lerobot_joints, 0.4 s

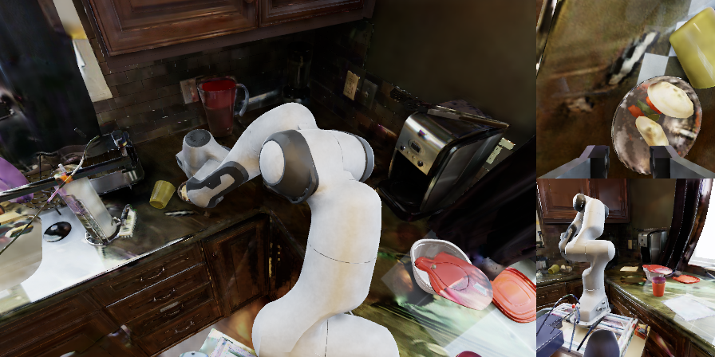R joints 14 31 43 -118 -42 153 -30, 343 537 100, 15 25 -96, 30 91 29, 28. Camera -190 21 846, 64 30 -70, 43 -90 1
{"j1.pos": 14.0, "j2.pos": 30.7, "j3.pos": 43.1, "j4.pos": -118.1, "j5.pos": -42.0, "j6.pos": 152.9, "j7.pos": -30.4, "grip.pos": 36}

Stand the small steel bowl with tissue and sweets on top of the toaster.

{"j1.pos": 7.7, "j2.pos": 28.2, "j3.pos": 46.5, "j4.pos": -125.2, "j5.pos": -39.8, "j6.pos": 161.2, "j7.pos": -31.9, "grip.pos": 37}
